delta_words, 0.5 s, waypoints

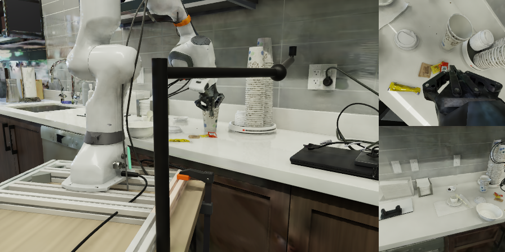R 97 177 1230, 16 85 50, 95 -27 15, 0. Camera 283, 0 19 98, 100 0 0

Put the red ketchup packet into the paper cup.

R right 6 down 13 near 5 cw 1 tipleft 1 close 1
